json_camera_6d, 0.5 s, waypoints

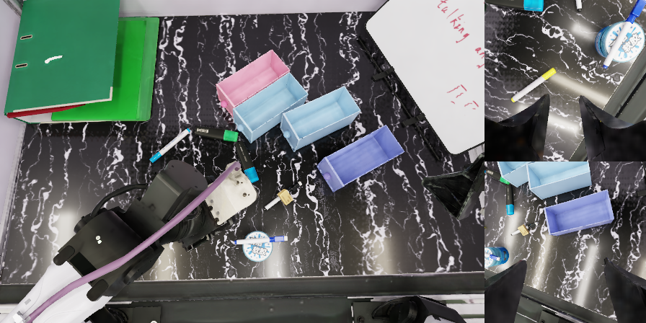R 326 18 497, -38 -50 78, 92 -21 32, 84. L -64 101 594, 48 -3 88, 48 85 -23, 33. Camera 762, -1 -27 -96
{"right": {"position": [0.326, 0.018, 0.497], "rotation": [-0.001, -0.841, -0.541, 0.924, -0.208, 0.321], "gripper": 0.084}, "left": {"position": [-0.064, 0.101, 0.594], "rotation": [0.735, -0.532, -0.421, 0.480, 0.846, -0.232], "gripper": 0.033}}

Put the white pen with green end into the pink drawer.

{"right": {"position": [0.326, 0.018, 0.497], "rotation": [-0.001, -0.841, -0.541, 0.924, -0.208, 0.321], "gripper": 0.084}, "left": {"position": [0.040, 0.148, 0.612], "rotation": [0.903, -0.182, -0.388, 0.077, 0.960, -0.271], "gripper": 0.032}}
